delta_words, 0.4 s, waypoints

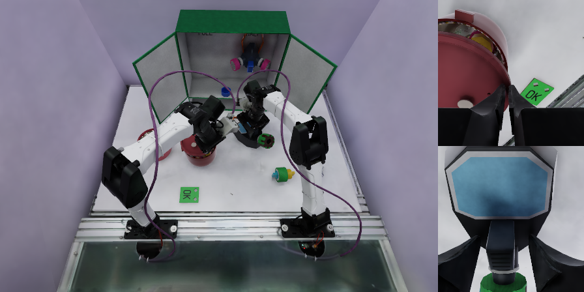R 160 788 524, -11 98 14, 82 1 58, 59. L -46 697 375, 26 96 14, 51 -1 -86, 7. Camera 850, 0 87 49, 100 0 0

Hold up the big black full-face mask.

R left 1 up 6 near 2 cw 1 open 1 L right 2 up 4 away 2 tipaway 0 close 7
